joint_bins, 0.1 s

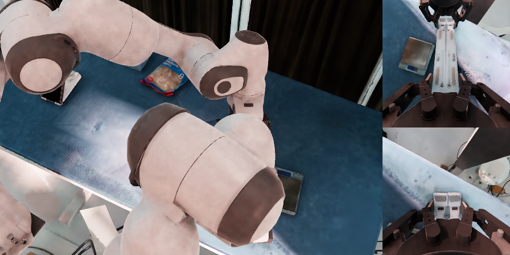R joints -16 3 6 -172 -4 176 97, 295 -296 15, 0 0 -100, -52 85 0, 56. L joints -20 33 -22 -101 -6 126 68, 458 -198 112, -25 -16 -96, -52 86 -1, 56. Camera -158 -399 1193, 47 27 -84, 50 -86 0

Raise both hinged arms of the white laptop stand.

128 128 128 128 128 128 128 47 125 125 129 126 132 129 123 50
